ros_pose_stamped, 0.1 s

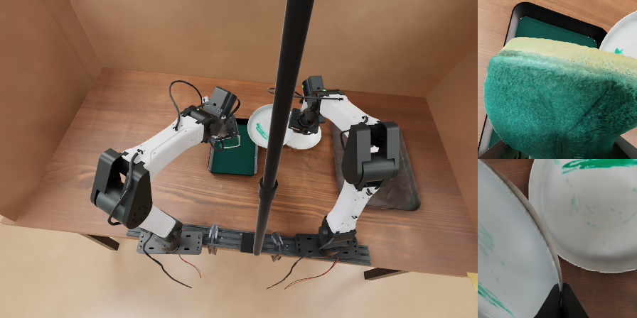R 401 -170 121, 29 15 -94, -19 -96 -21, 2. L 334 83 189, 54 -18 -82, 13 -95 29, 49. Camera -185 49 870, 52 -1 -86, 2 -100 2
right_pose: {position: {x: 0.4006, y: -0.1702, z: 0.1212}, orientation: {x: -0.980, y: 0.108, z: -0.139, w: 0.092}}
right_gripper: {position: 0.0023}
left_pose: {position: {x: 0.3345, y: 0.0826, z: 0.1893}, orientation: {x: 0.949, y: 0.105, z: 0.269, w: 0.124}}
left_gripper: {position: 0.0490}

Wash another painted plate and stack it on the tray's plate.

right_pose: {position: {x: 0.3836, y: -0.1331, z: 0.1384}, orientation: {x: -0.969, y: 0.105, z: -0.194, w: 0.113}}
right_gripper: {position: 0.0000}
left_pose: {position: {x: 0.3328, y: 0.0741, z: 0.1846}, orientation: {x: 0.955, y: 0.027, z: 0.277, w: 0.106}}
left_gripper: {position: 0.0442}
